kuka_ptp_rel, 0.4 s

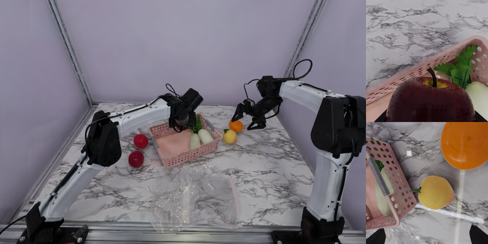R joints 7 117 102 -62 -27 15, 431 -270 131, 16 47 -87, -3 -88 -48, 92. L joints -48 146 140 -53 -26 -42, 457 -5 112, 64 -6 -76, -1 -100 8, 72. Camera -174 3 648, 76 -1 -65, 1 -100 2

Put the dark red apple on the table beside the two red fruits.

R: PTP_REL {A1 0.00, A2 -0.08, A3 -0.04, A4 -0.03, A5 0.01, A6 0.00}
R: GRIP(92.8)
L: PTP_REL {A1 -0.02, A2 -0.19, A3 -0.66, A4 0.41, A5 -0.02, A6 -0.03}
L: GRIP(67.2)
